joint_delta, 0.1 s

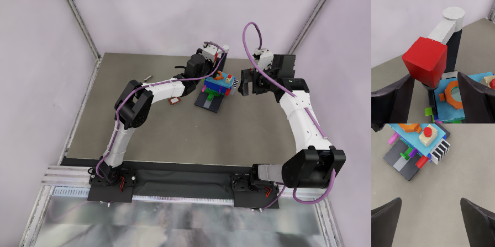R joints 2 72 70 -38 -14 -10, 350 -258 241, 72 27 -64, 33 -94 -3, 86. L joints -42 129 99 25 -12 1, 522 -110 204, 86 -50 -9, -50 -86 -3, 64. Camera -192 -1 869, 49 1 -87, 4 -100 2

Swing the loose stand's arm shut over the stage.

R500500500500500500501 L474479491521484496499
